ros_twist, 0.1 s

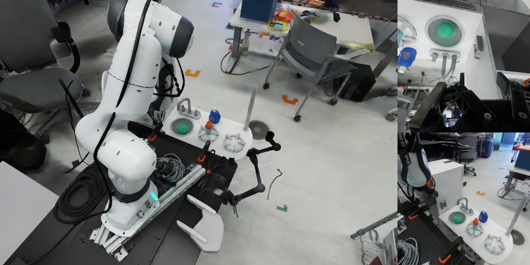R 448 255 272, 57 15 -81, -25 97 0, 58. Camera -208 -369 1154, 55 29 -78, 47 -88 0

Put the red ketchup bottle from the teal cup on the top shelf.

twist: {linear: {x: 0.078, y: -0.122, z: -0.015}, angular: {x: -0.02, y: 0.09, z: -0.46}}
gripper: {position: 0.058}
